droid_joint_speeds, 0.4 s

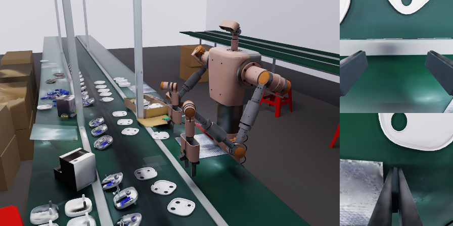R joints 134 -90 -130 -97 35 128 53, 318 -126 42, 1 0 -100, 1 -100 0, 0. L joints -114 -86 104 -110 -12 133 -18, 448 410 77, -2 1 -100, -2 -100 -1, 78. Camera 991 1612 843, -32 -88 -34, -94 34 0

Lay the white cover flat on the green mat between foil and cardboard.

[0.27, -0.07, 0.01, 0.60, 0.00, -0.27, 0.07, 1.00, 0.00, 0.00, 0.00, 0.00, 0.00, 0.00, 0.00, 0.00]
